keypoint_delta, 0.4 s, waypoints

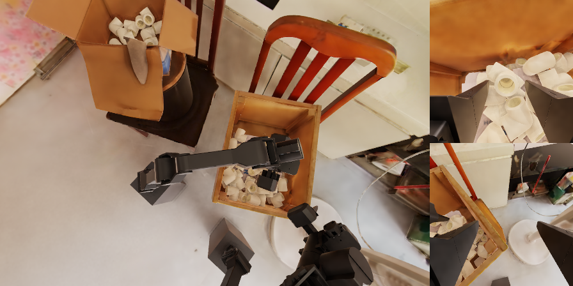R 305 573 -82, 60 65 47, 61 1 -79, 85. L 231 712 92, 52 86 -4, -32 15 -94, 52. Camera 911, 0 97 24, 100 0 0

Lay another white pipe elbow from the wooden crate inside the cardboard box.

R500500500500500500500500500 L501503500518492550485507453
